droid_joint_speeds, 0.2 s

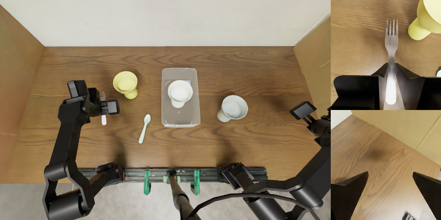R joints -55 71 68 -49 1 0, 189 -518 245, 35 -50 -79, -82 -58 1, 84. L joints 15 78 53 -43 3 8, 294 321 129, 37 5 -93, 12 -99 -1, 10. Camera 62 31 788, 32 -1 -95, 0 -100 0

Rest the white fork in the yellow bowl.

[0.00, 0.00, 0.00, 0.00, 0.00, 0.00, 0.01, -0.52, 0.07, 0.52, -0.07, -0.07, -0.22, 1.00]
